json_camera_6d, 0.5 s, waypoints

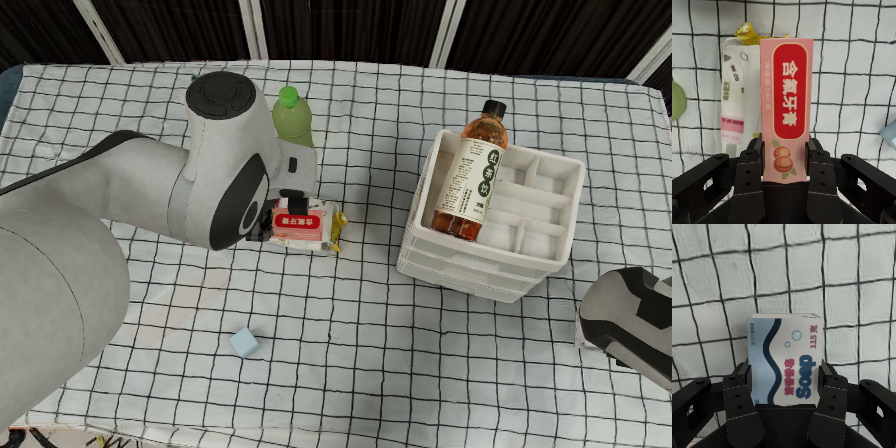R 444 173 791, 0 37 93, -21 91 -36, 51. L -110 -9 796, 1 37 93, -6 93 -37, 31. Camera 871, 0 -37 -93
{"right": {"position": [0.444, 0.173, 0.791], "rotation": [0.977, 0.200, -0.079, -0.215, 0.908, -0.359], "gripper": 0.051}, "left": {"position": [-0.110, -0.009, 0.796], "rotation": [0.998, 0.054, -0.034, -0.063, 0.928, -0.367], "gripper": 0.031}}

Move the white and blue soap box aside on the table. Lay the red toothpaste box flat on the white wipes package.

{"right": {"position": [0.446, 0.190, 0.791], "rotation": [0.932, 0.338, -0.131, -0.362, 0.869, -0.337], "gripper": 0.011}, "left": {"position": [-0.090, -0.029, 0.812], "rotation": [0.998, 0.063, -0.030, -0.069, 0.928, -0.366], "gripper": 0.000}}
